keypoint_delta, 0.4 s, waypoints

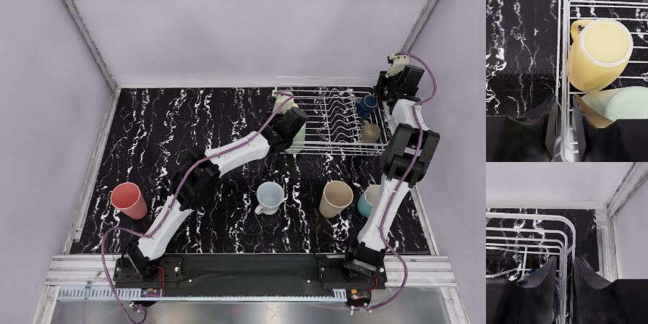R 502 833 801, 0 44 90, 100 -3 1, 20. L 118 836 640, 4 46 89, 100 -5 -2, 20. Camera 952, -1 86 50, 100 1 0

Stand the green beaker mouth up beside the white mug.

R502486494499517491508519489 L494483495498514493489509494
